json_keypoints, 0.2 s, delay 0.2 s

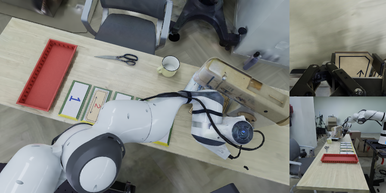R 531 -578 72, 26 -9 -96, 34 94 1, 68. Camera 302 -248 910, 34 1 -94, 21 -98 6
{"arm": {"points": [500.5, -567.6, 187.8, 516.1, -619.2, 71.9, 546.4, -536.6, 72.6]}}

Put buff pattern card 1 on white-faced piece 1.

{"arm": {"points": [443.4, -541.0, 199.3, 466.1, -574.4, 83.7, 482.8, -529.0, 84.0]}}
